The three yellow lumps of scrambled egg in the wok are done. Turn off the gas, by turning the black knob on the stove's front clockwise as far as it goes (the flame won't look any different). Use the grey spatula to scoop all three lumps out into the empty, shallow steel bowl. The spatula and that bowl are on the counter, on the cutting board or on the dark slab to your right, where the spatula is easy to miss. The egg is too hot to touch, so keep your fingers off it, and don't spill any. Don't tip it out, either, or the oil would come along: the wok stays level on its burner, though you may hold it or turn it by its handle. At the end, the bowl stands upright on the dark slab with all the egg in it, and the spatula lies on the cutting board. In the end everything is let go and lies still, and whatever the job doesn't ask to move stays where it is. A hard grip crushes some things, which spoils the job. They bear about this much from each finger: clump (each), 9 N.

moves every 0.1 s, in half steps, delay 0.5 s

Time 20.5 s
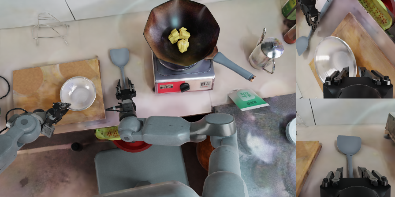C575 R472798353483551585598501519040e568728278 L412784315526585546458553427026e357677213

R498508498
R498510498
R498510498
R498508498
R500500500 L500500500
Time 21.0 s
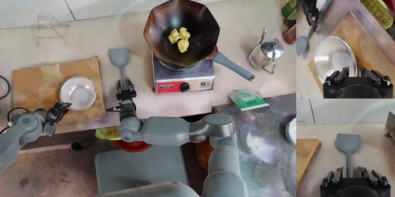C575 R472799353483551585598501519040e567728278 L412785316526585546458553427026e357678214

hold
R500500500
hold
R500500500500500500460 L500500500500500500474
R500500500500500500460 L500500500500500500474
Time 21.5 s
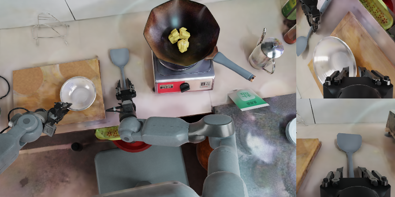C575 R472800354483550585598501519040e566729277 L412786316526585546458553426026e357678214

R500500500500500500471 L500500500500500500484
R500498500500500500487 L500500500500500500493
R500498500500500500487 L500500500500500500493
R500500500500500500487 L500500500500500500493
hold
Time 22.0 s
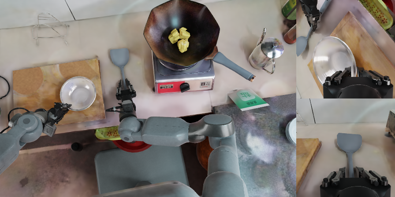C575 R472800354483550585598501519021e567728277 L413786316526585546458553427012e357678214

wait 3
R500488500
R500476500
R502436498502484498490
R504404498503468494490
R516380504503454490490
R520370504504446486490
R528364505504446486490 L500490500
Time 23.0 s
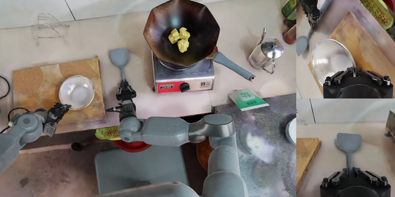C575 R472800353483551585598500519014e569727278 L413786316526584546458554427008e357679214

R529362508504448486490 L500480500
R537366514506452487490 L512464516500502504493
R544368523508456487490 L526450533501506506493
R557374533508462485490 L547444560501510508493
R562376540508468485490 L554450571500510514493
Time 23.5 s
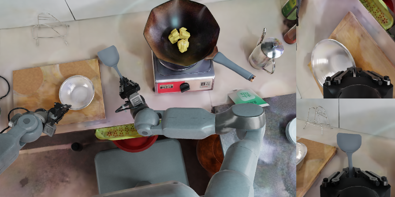C575 R471777349457555572583493555014e589710283 L412786316526585546458553426008e357678215

R571380549510476485490 L561448582500510514493
R578386554510480485490e542416469 L557450577500510514493
R591394563512486485490e536424466 L553450579500510514493
R602398571514490484490 L555450579500510516493e543510592
R609406569512494483490 L553450581500510516493e550508590
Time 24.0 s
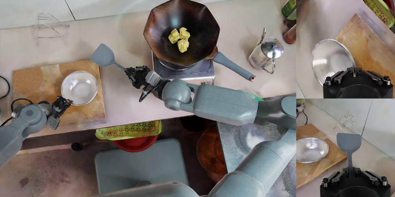C575 R479750348438562548550485585014e610682281 L418778322522588543452548427008e359679221

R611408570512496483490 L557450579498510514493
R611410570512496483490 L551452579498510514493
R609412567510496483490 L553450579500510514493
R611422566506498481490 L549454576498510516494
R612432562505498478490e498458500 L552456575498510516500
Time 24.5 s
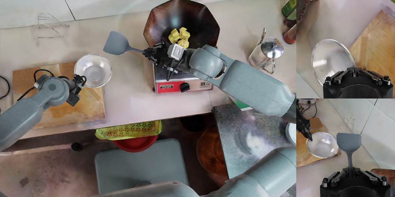C575 R499726358440569540531474592014e619665274 L432767340513591539438538431008e368681245

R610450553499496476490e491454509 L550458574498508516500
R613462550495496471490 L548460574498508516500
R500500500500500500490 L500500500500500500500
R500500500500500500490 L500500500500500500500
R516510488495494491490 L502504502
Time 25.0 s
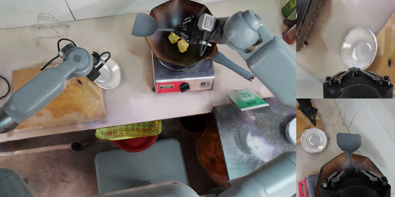C575 R527709371450577540520465592014e622658269 L447756358504593535427527437000e384678267

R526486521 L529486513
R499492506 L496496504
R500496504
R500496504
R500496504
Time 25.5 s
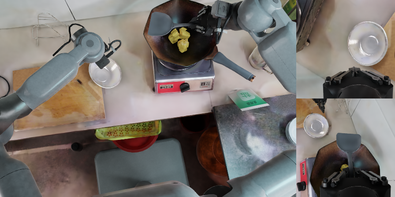C575 R540707375459584535513467594014e621653270 L453752366499594534423521440000e394675275

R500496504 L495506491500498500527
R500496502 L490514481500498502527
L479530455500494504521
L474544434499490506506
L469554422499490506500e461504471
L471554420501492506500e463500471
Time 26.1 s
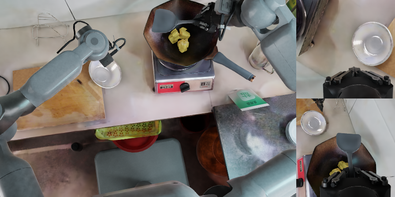C575 R541706376460584536513466593014e620652271 L454751367499594534423521440002e395674276

L469552422501492508500
L473552422499492506500
L479554443498494504500
L482552466498496504500
L491538489
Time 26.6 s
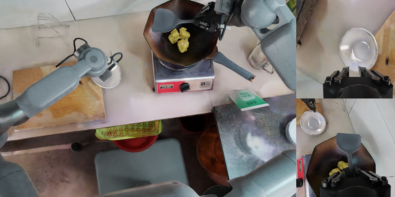C575 R541706376460584536513466593014e620652271 L447759354492593535427519434026e389676271

L494528497
L496512504e502492504
L500506500e502490504
hold
hold
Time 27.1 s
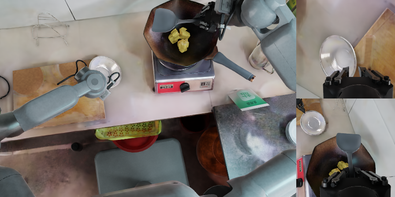C575 R541706376460584536513466593014e620652271 L441771342486593534431516430026e384679266

hold
hold
L498508504
L497518508
L495534511500500498500
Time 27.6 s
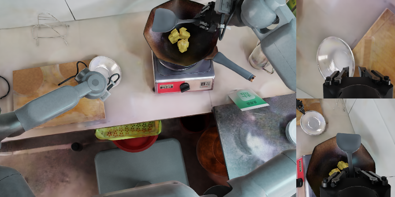C575 R541705376460584536513466593014e620652271 L440774341486593534431515430026e384679267

L493544511
L491536507
L496524504
L498512502
L498506500
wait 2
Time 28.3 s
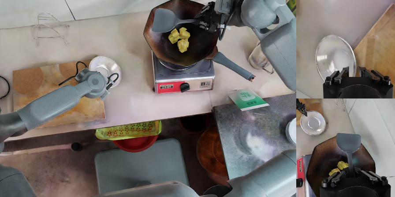C575 R541705376460584536513466593014e620652271 L439780344487593535431517430026e385682267

L502502498
L502502498
hold
L500502498500500498474
L500502498500500498474
L500500498500500500484
L502498500502500500493
L500498500500500500493
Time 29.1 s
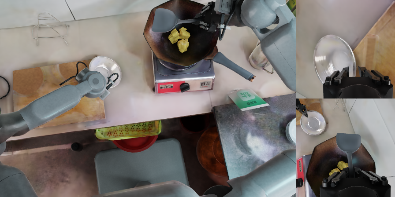C575 R541705376460584536513466593014e620652271 L439782345487593535431516430026e386683267

L500500500500500500493
hold
hold
hold
hold
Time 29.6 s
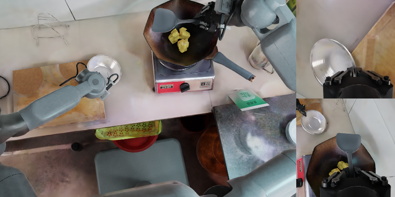C575 R541705376460584536513466593014e620652271 L439782345487593535431517430008e386683267

R508500503498500498490 L500490500
R518500504496500496490 L500482500
R535500510491500487490 L507464511
R549502514488498482490 L514452520500502500493
R552498518490498481490 L528446540500506500493
R556502519488500478490 L532448550500508502493
R556508517488500478490e469456526 L534448556500508502493
R554510519488498480490e467454526 L532448556500506502493
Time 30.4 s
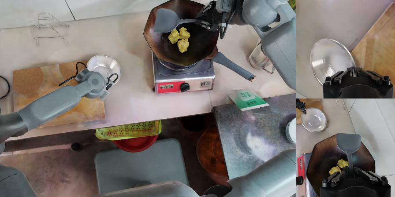C575 R544706377462586535512467594014e619651272 L438780344487593534431516429008e386682267

R556514517488498478490 L531448558500506504493
R558518519488500478490 L532448556500506504493
R555526515488500478490 L532446556500506502493
R555530515488500478490e458468529 L532446556500506502493
R547530510488500482490e456468529 L532448556500506502493e549462530
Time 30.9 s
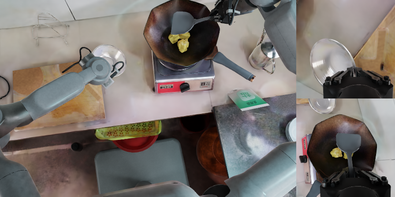C575 R558707380478594525505476597014e613644278 L446769354488593534427514434008e392677274

R547520512490500483490 L532448556500506502493e551460528
R533512510493500487490 L525448557502506504493
R519512506495500491490 L526450555500506504493
R510510499e481480506 L528454550500506502493
R506506499e484476502 L527452547500504502493
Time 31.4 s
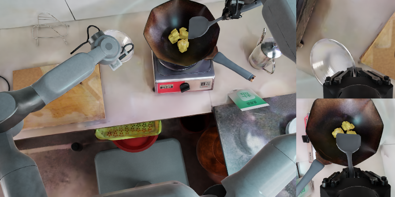C575 R571713383494599515500485599014e605637284 L455756367488594533422511438008e403671281

R508498501 L516468534
R502496502 L509478523500502500493
L501490510
L502492504e504488500
L504496502
